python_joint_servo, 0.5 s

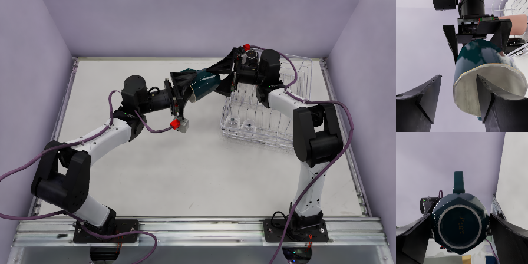R joints 13 116 79 34 -64 89, 434 -32 259, 23 97 -3, -4 -2 -100, 78. L joints -23 89 54 33 50 91, 382 25 297, 29 -96 -2, -3 1 -100, 50. Camera -165 16 968, 49 -1 -87, 0 -100 1
right.servo_j([0.224, 2.029, 1.377, 0.589, -1.116, 1.545])
right.gripper.move(0.078)
left.servo_j([-0.404, 1.552, 0.939, 0.577, 0.864, 1.583])
left.gripper.move(0.050)

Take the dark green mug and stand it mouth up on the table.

right.gripper.move(0.037)
left.servo_j([-0.404, 1.552, 0.941, 0.584, 0.862, 1.583])
left.gripper.move(0.046)
